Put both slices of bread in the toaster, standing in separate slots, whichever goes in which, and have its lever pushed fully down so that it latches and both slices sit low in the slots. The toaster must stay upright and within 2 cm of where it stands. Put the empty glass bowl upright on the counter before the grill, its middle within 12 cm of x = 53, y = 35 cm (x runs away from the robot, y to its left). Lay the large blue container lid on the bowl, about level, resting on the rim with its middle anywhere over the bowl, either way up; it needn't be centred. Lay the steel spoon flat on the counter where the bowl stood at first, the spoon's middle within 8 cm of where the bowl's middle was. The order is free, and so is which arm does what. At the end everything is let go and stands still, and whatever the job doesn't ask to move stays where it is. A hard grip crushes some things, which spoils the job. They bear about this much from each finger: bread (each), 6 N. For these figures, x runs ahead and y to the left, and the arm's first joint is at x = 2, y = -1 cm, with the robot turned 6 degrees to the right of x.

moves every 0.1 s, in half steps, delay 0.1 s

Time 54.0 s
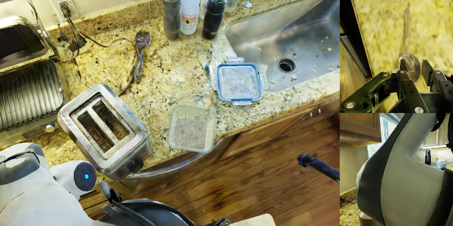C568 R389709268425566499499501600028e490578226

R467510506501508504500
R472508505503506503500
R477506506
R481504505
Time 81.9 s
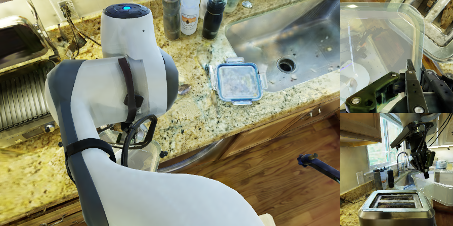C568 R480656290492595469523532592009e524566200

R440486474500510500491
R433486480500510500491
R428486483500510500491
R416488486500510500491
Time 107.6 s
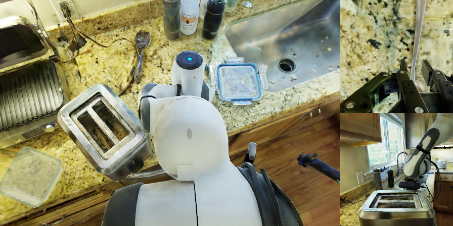C568 R518721336502600499462502592028e512583244

R493514504
R493512504
R493510504
R493506504
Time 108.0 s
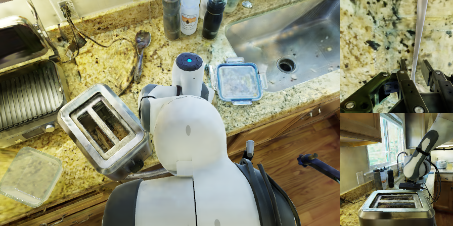C568 R518723336502600498461502592028e512584245

R495504503
R495502503
R495502503
R495502503503502503478
R495502503503502503478
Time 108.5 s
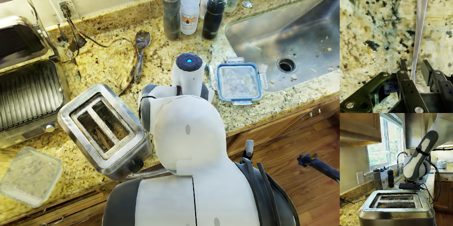C568 R517723337501600499461501592024e512584246

R496502501501502504482
R498504499500502502492
R497504497500500500494
R499504496500500500494
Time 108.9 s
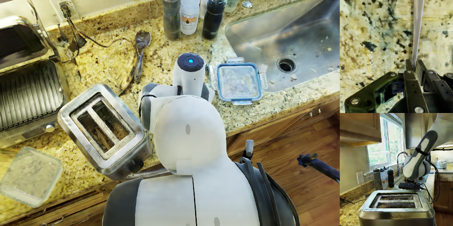C568 R517723337500600500462500593012e512584246

R499504496500500500494
R499504496
R499504496
R499504496
R499504496
R499502496
R499502496
R499502496
R499502496
R499502496
R499502496
R499502496
R499504496
R499502496
R499504496
R499502496
R499502496
R499502496
R499498496
R499492496
R502484485498498500490
R504474474498494500490
R510468458498492500490
R513464445498490500490
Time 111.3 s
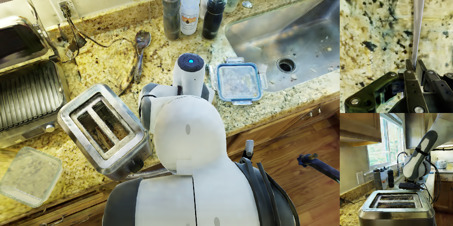C568 R517723337500600500461500592012e512583245

R515462445500490500490
R516464449502492500490
R516468457502492500490
R515474463501494498490
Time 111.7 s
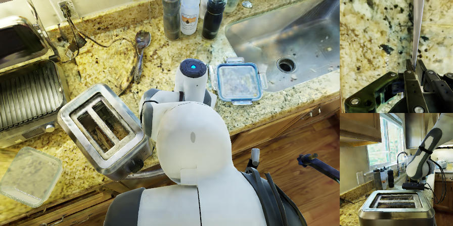C568 R518722331499600498457501590012e513581242

R517476469501494498490
R515482478503494497490
R515486484503496497490
R514486488
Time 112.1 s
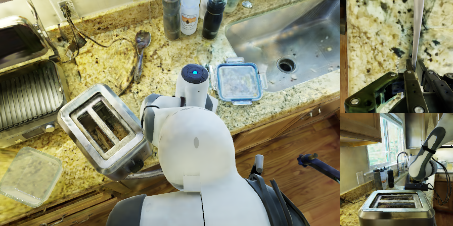C568 R518723327499600498455501589012e513580240

R512486491
R510488491
R510488491
R510488491
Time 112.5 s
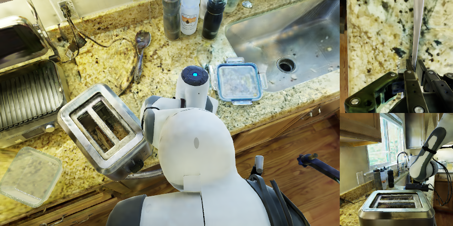C568 R519723327499600499455500589012e513580240

R510488491501498498516
R510488491501498498516
R510488491500498498516
R508488492500498498507
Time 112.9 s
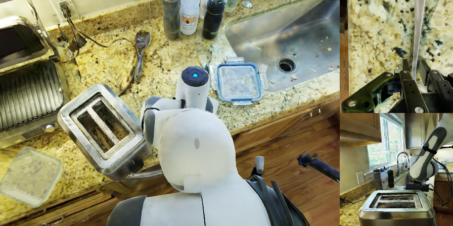C568 R519723326499600500455500589025e514579240

R507486496
R505488497
R502488500
R500492498
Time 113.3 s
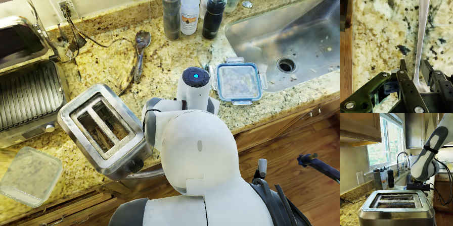C568 R520722326500600500453500589028e514579239

hold
hold
hold
hold
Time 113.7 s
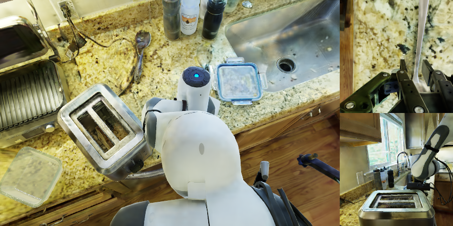C568 R520721326500600500453500588028e514578238

hold
hold
hold
hold
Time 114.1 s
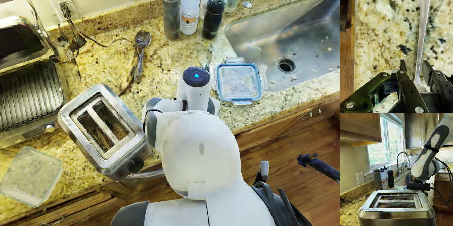C568 R520721325500600499454500589028e514578238

hold
hold
R499500504
R499500504
R499500504
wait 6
R500492500
R500480500
R503450505502494501540
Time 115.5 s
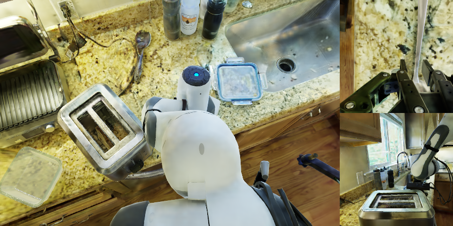C568 R520721326500600499454501589028e514578238

R506420509505488503540
R519398526510474506540
R531388542513464509540
R545408557513460509538
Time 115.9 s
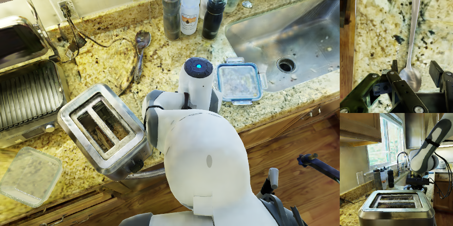C568 R521712329500600502448498586054e516576234

R555436564513460509529
R555462573511462510520
R537484555508472508510
R534498562508472508500
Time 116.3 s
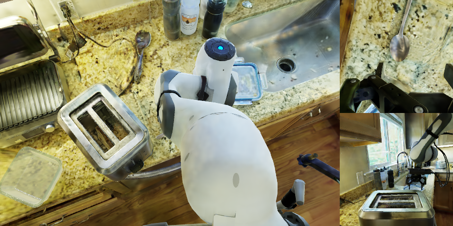C568 R530700338497600507434492575087e518575232

R535506572508470506500
R541506582510468508500
R535508572508474506500
R538510577510472506500
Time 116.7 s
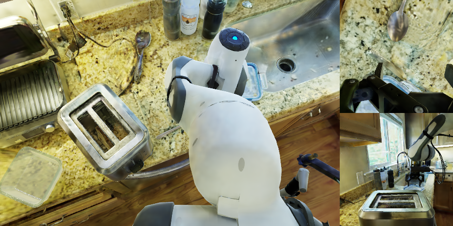C568 R537698347495599511424489563088e520578237

R539510583511470503500
R544508592512468505500
R536508576510474506500
R538510579511474503500
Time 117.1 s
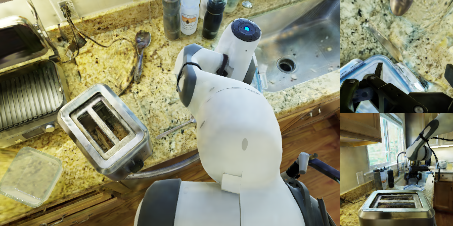C568 R543698357494599514416488552088e522582244

R540510585513470501500
R544510594513468501500
R535510580511474501500
R538514583511474501500
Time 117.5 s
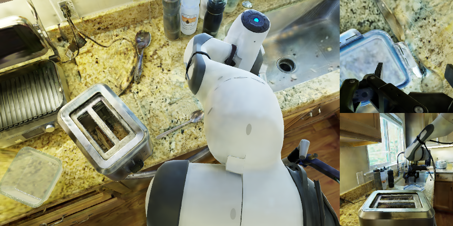C568 R550699366495598517409488540088e525587250

R541514589512472499500
R545514596514468499500
R537514581512474499500
R541516582512474497500
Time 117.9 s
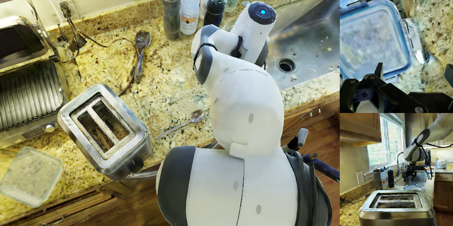C568 R556699376496598521405490528088e527593256

R545516588511470495500
R549516595513468495500
R541514582511474495500
R542518576511476495500
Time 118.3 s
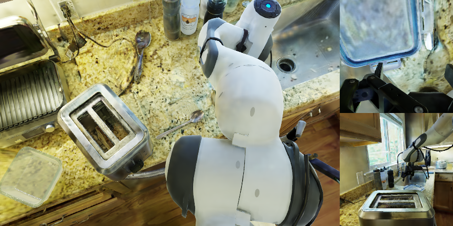C568 R561700385497597524402493517088e530600261

R538518569509478494500
R535516563509478494500
R531514558507482494500
R527512551507484496500
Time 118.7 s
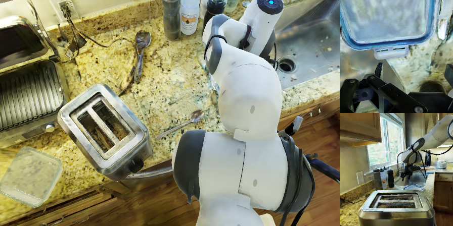C568 R566703393499596527400497507088e533608265

R523510544508486498500
R522510538508486498500
R521508534506488499500
R520508532506488499500
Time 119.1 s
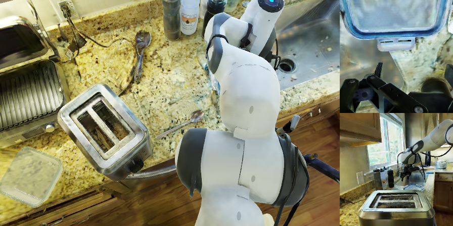C568 R568704397500596528400499503088e534612268

R519508532506488499500
R518508529506490499500
R514508523504492501500
R513506517504494501500
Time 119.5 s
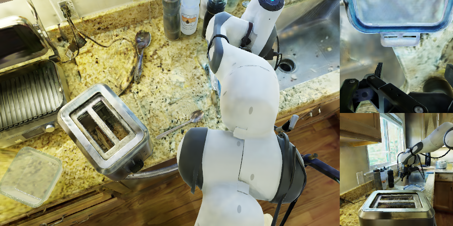C568 R569704399501596529400501500088e535615269

R510504516504494501500
R510502514505494503500
R509502512505494503500
R509502510
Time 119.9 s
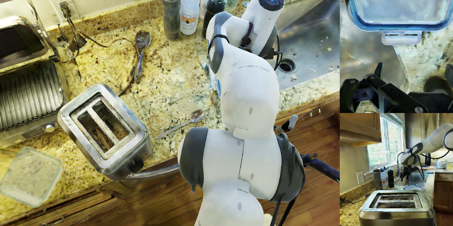C568 R570705400500596529400501499088e535617269

R506502507
R501502506
R495500503
R495500503
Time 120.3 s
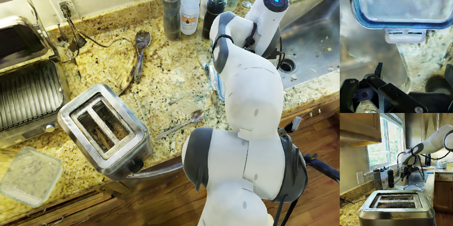C568 R571705401499595530400500498088e537618270

R496500501
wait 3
R500508500
R502516500
R506538499
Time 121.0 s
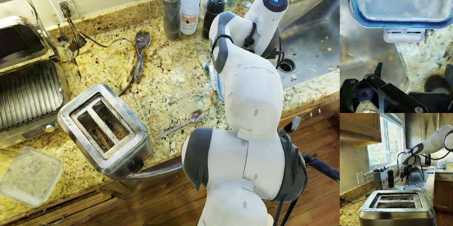C568 R571705401499595530400500497088e537618270

R510554499
R513572501502498500500
R515582500
R513576503
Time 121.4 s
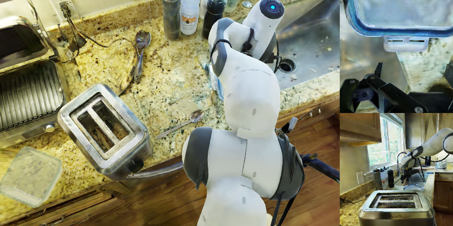C568 R572713400499596529400500497088e538621271

R508564506
R504542509
R501524510
R501508510
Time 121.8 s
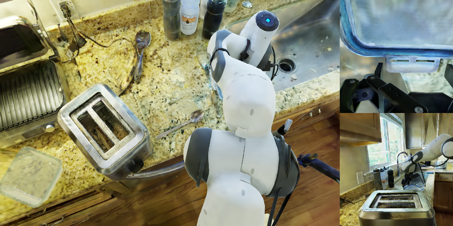C568 R573723399500596529400501496088e538627272

R500500508
R501496504
R500496500
R498498484500496502500
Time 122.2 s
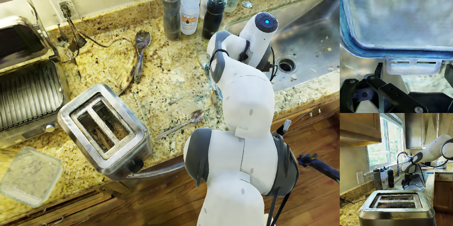C568 R573724400500596529400501496088e539628272

R497498470499492502500
R493498448497486503500
R488494429492482502500
R486490411490478502500
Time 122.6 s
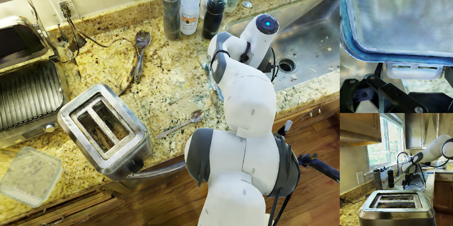C568 R573725397499596528400502490088e539625272

R483486399486474501500
R483486393486472501500
R484486388485472500500
R488488386485472498500
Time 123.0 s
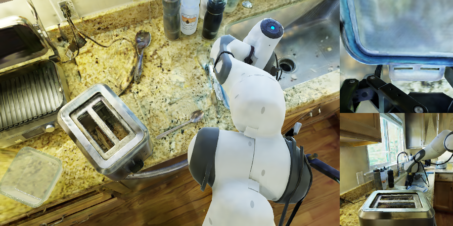C568 R573725389496597524402501479088e540619269

R489488383485470498500
R491486405487478497500
R494486411489480497500
R495486417489482497500
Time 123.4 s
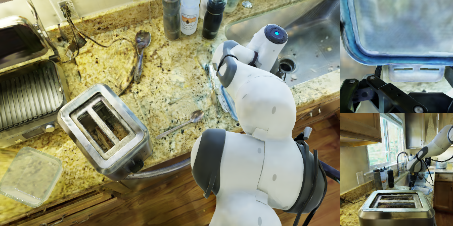C568 R573725378494598518406500467088e541611265

R496488419489482497500
R495488431491486498500
R496488435491488498500
R496488441491488498500
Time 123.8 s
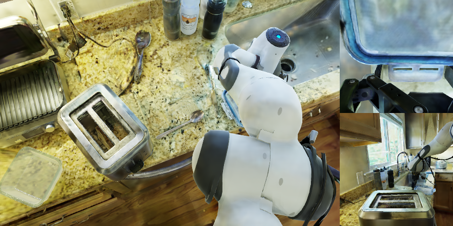C568 R573725372494599515408501460088e541607263

R496488443491488498500
R496488445491490498500
R496488445491490498500
R498488445491492498500
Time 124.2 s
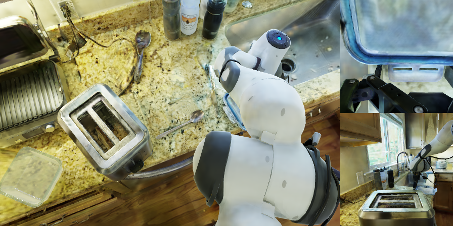C568 R573725369495599513410501456088e541605262

R498488445491492498500
R498488451494494500500
R495488456494494500500
R495488462496496499500
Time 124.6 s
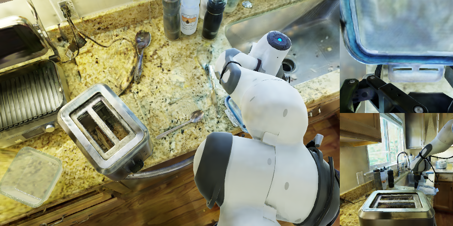C568 R574725366495599511412501453088e541604261

R493488465
R494488467
R496488468
R497490472
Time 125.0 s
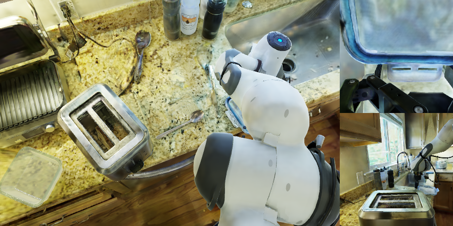C568 R574725364495599510412501452088e541603260

R497494478
R497498486
R499502494
R500504500
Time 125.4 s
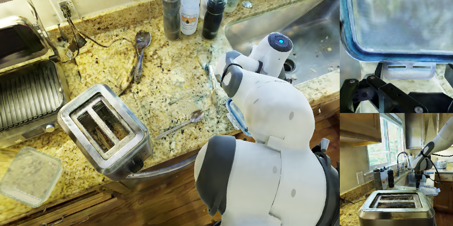C568 R573723361495599509413500451088e541600258

R501504504
R501504506
R501504506
R501504506
R501504506
R501504506
R501504506
R501504506
R500496508
R500490508
R497472497494500500462
R494454485487500497462
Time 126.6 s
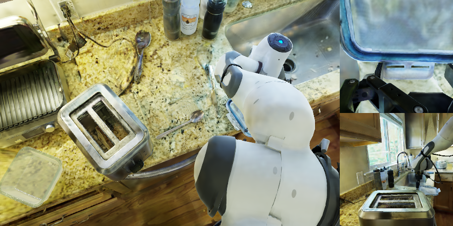C568 R573723361495600509412500452084e540599258

R492434451476500494465
R488418420467500490476
R488418402466500486485
R488424396469500483495
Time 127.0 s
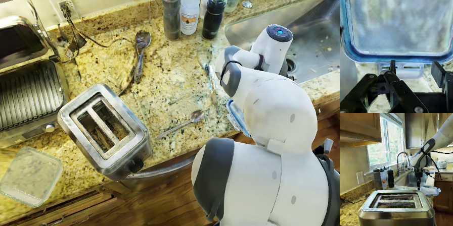C568 R573717355498600498413497452053e539596256

R486436396475500482500
R487446392483498475500
R487448390492498467500
R486454396500496461500
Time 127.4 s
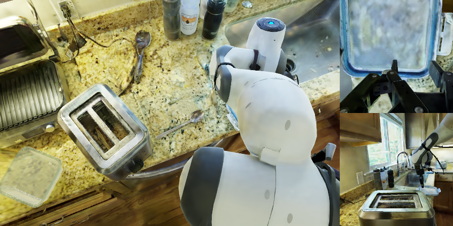C568 R573709344509599487413501451050e534589251

R483456407512494456500
R480460414517494454500
R481464416522492455500
R479468419524492457500
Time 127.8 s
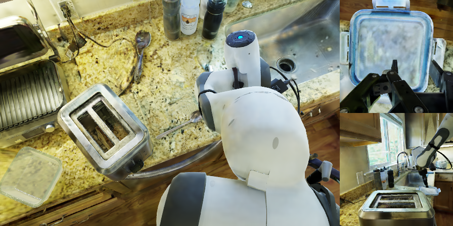C568 R573704334534594491418524449050e527581241

R482470420525492459500
R482470420525492461500
R480472422528492462500
R481474426530492462500
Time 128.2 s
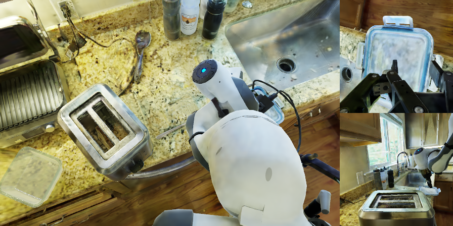C568 R572701325556582503430550449050e523574231

R482476428530492464500
R482480428530492464500
R488480429530492462500
R491486432529492460500
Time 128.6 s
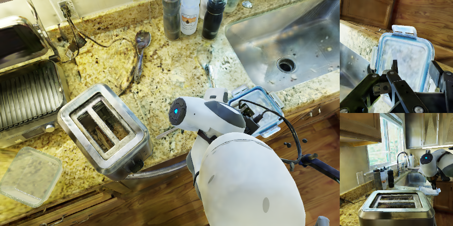C568 R570699318571568518445570454050e521571224

R491492438529492460500
R493502448531492459500
R495510456532492457500
R500522469532492457500
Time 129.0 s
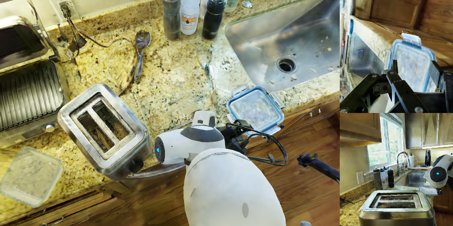C568 R569699310582548531464586464050e519571223

R503534481530490457500
R508554498532488463500
R512568507531488467500
R513558509523490476500
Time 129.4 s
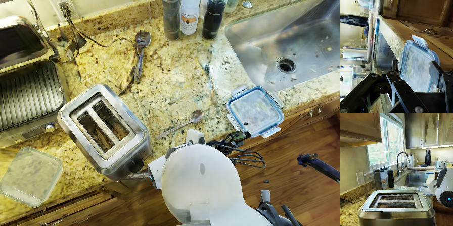C568 R569703307587525542483596478050e514576234

R515556517518492483500
R514546521516492490500
R514538521515492492500
R515530517513494493500
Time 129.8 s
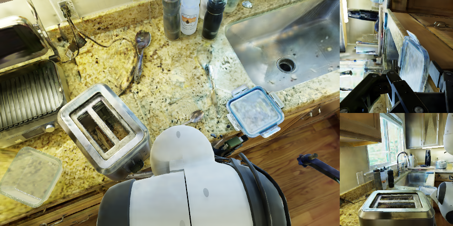C568 R570712309586516549489599487050e510585247

R516524513511496493500
R515516509508498492500
R515512509506498492500
R514510507507498494500
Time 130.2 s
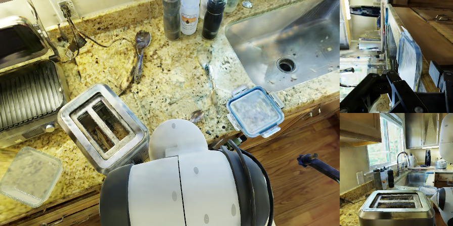C568 R571717310584512552490599492050e509591253

R514510507505496495500
R514510507505496495500
R516506504505498495500
R517500502504500493500
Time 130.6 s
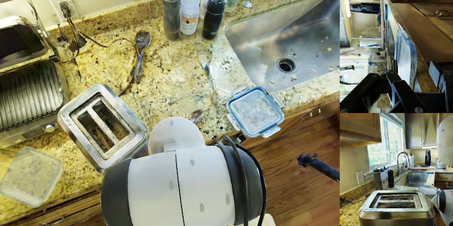C568 R571720311583512555490599494050e508594256

R517496502502502493500
R516492500500502494500
R515490500500502494500
R515490500500502494500
